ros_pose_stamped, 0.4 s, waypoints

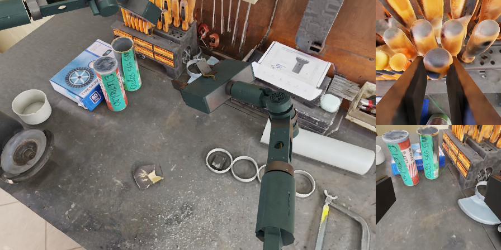R 675 32 228, 24 85 -47, 96 -27 0, 80. L 827 280 221, 64 8 -76, 1 -100 -10, 16. Camera 214 -255 813, 47 30 -83, 53 -84 0
right_pose: {position: {x: 0.6748, y: 0.0324, z: 0.2279}, orientation: {x: -0.683, y: -0.517, z: -0.412, w: 0.311}}
right_gripper: {position: 0.0797}
left_pose: {position: {x: 0.8274, y: 0.2797, z: 0.2214}, orientation: {x: -0.939, y: 0.014, z: -0.339, w: 0.048}}
left_gripper: {position: 0.0160}

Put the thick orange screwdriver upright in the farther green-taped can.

right_pose: {position: {x: 0.6749, y: 0.0323, z: 0.2278}, orientation: {x: -0.683, y: -0.517, z: -0.412, w: 0.311}}
right_gripper: {position: 0.0800}
left_pose: {position: {x: 0.8221, y: 0.2757, z: 0.3241}, orientation: {x: -0.938, y: 0.015, z: -0.344, w: 0.046}}
left_gripper: {position: 0.0091}
